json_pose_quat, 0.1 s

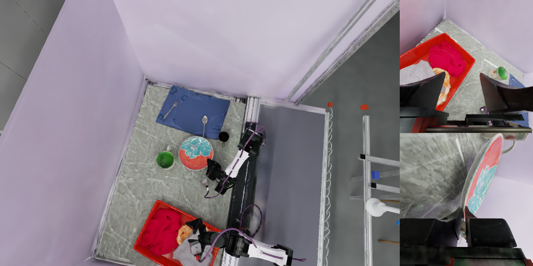R 231 -82 57, 79 -32 -53, 47 -24 85, 8. L 261 310 285, 93 20 -31, 32 -86 40, 87. Camera 238 148 1460, 6 -27 -96, -98 -20 0
{"right": {"position": [0.231, -0.082, 0.057], "rotation": [0.397, 0.735, 0.473, 0.280], "gripper": 0.008}, "left": {"position": [0.261, 0.310, 0.285], "rotation": [0.065, 0.768, 0.257, 0.583], "gripper": 0.087}}

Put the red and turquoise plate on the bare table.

{"right": {"position": [0.213, -0.061, 0.053], "rotation": [0.388, 0.713, 0.511, 0.282], "gripper": 0.000}}
